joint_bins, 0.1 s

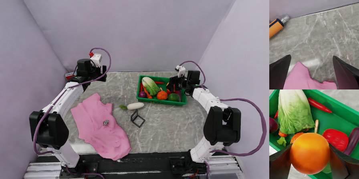R joints -5 101 72 -8 -29 -13, 480 -280 159, 75 41 -51, 43 -90 -9, 69. L joints -10 103 90 -14 3 5, 524 216 241, 87 -20 -45, -24 -97 -5, 85. Camera -73 5 823, 62 -3 -79, -4 -100 1

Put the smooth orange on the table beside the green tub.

126 121 121 122 120 120 175 128 128 128 128 128 128 255
